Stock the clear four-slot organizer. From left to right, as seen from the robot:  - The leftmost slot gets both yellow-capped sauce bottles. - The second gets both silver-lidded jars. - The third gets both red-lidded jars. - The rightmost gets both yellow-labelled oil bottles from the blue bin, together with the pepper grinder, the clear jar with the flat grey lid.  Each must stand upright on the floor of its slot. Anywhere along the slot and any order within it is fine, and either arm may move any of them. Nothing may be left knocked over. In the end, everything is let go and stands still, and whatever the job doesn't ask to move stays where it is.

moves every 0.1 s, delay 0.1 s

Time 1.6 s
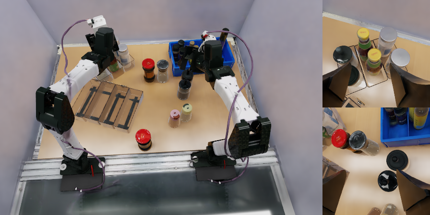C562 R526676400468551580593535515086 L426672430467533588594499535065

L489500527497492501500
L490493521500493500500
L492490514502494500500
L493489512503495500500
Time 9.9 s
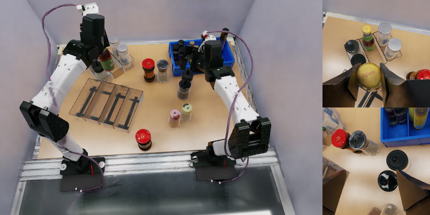C562 R526676400468551580593535515086 L425651411479541589597500523032

L447504476510521500490
L458498491513517499490
L471491501516515499490
L488480510519513499490
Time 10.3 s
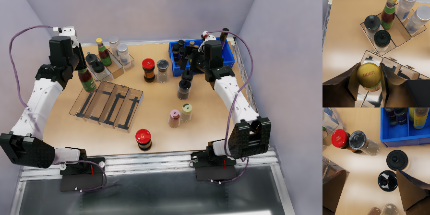C562 R526676400468551580593535515086 L403664395486551585599503515032

L496475514520512498490
L501470516520510498490
L499467516520507499490
L502463517520505499490
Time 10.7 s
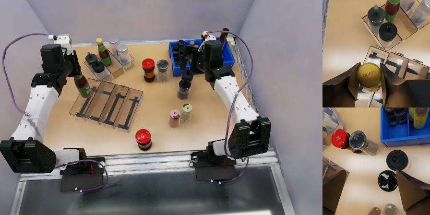C562 R526676400468551580593535515086 L399670393491552585600501509032

L505462517520505499490
L506461518519505499490
L506461517519505499490
L505462517519504500490
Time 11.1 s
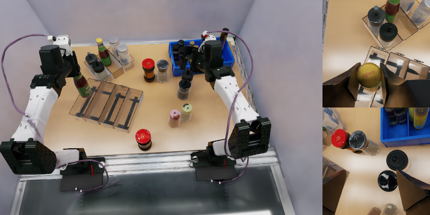C562 R526676400468551580593535515086 L398670393493551586600501508032

L504462517519504500490
L504463517518503500490
L503467516516502499490
L502473515514501499490
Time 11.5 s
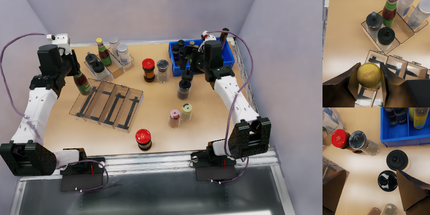C562 R526676400468551580593535515086 L399667394495546589600501506032

L501478513511501499490
L500481511509500500490
L500486508507500500490
L500489506505500500490
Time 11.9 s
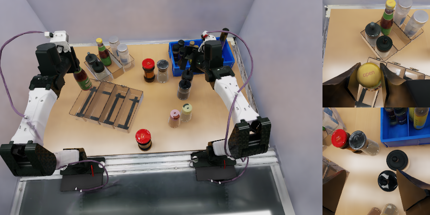C562 R526676400468551580593535515086 L399663396496540592600500504032

L500493504503499500490
L500496502
hold
hold
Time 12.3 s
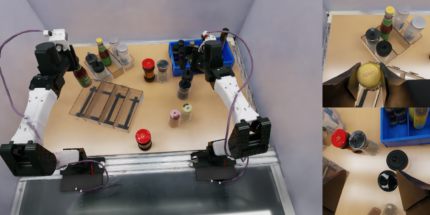C562 R526676400468551580593535515086 L399661398496537593600500504032

hold
L496506502501499500490
L493512503503498500490
L493526504503498500490
L493539502502498500490
L495545500
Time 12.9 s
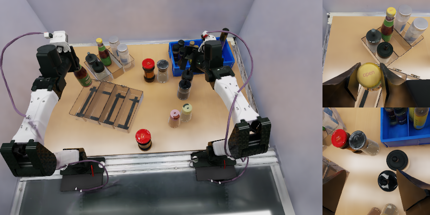C562 R526676400468551580593535515086 L398665399495535594600500505032

L497544500
L497537500503499500490
L497532501504499500490
L497525501503499500490
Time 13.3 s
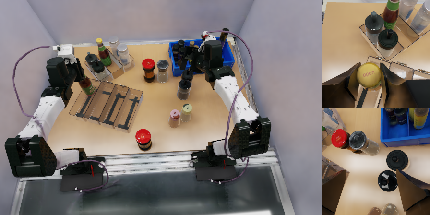C562 R526676400468551580593535515086 L398681397495537593600500505032

L497522502
L497519501501499500490
L497519501
L497517500
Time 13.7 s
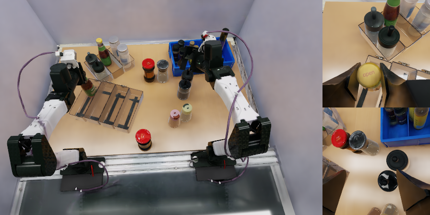C562 R526676400468551580593535515086 L398685397495534594600500505032

L497516500497499500490
L496514500497499500490
L496513499497499500490
L497513499497499500490
